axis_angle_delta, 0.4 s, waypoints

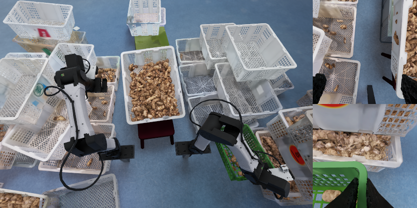R -174 -566 415, 3 -79 -61, -99 -9 6, 12. L 271 274 607, 44 0 -90, -1 -100 -1, 94. Camera -170 -18 1214, 47 -1 -88, -6 -100 -2

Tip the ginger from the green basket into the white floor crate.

right position: 7.1 -0.2 11.9; rotation: -0.37 0.63 0.68 12.6; gripper: 0.0
left position: 0.0 0.0 0.0
